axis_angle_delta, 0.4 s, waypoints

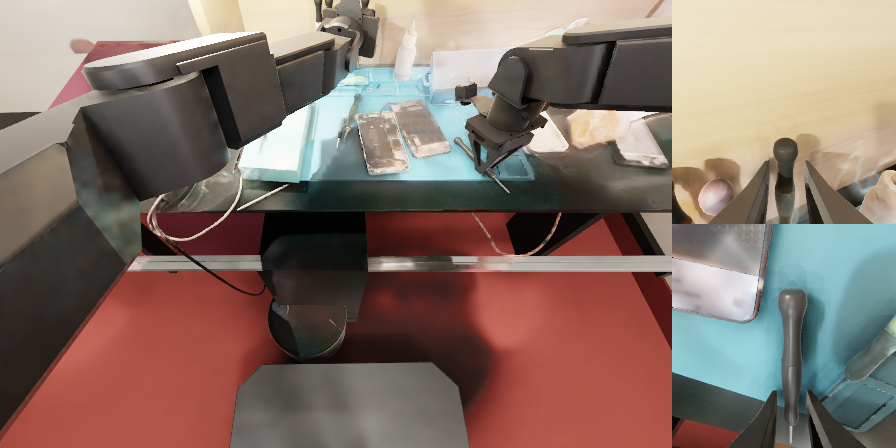R 568 -238 18, -9 -5 -99, 44 -90 1, 22. L 865 -35 118, 93 -37 -8, -37 -93 -1, 26. Base. Camera 219 26 419, 50 0 -86, -1 -100 -1

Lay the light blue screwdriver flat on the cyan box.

right position: 0.1 0.0 -0.4; rotation: 0.56 -0.78 -0.27 0.2; gripper: 2.3
left position: 0.0 0.0 0.0; rotation: 0.91 -0.22 -0.35 0.2; gripper: 2.7
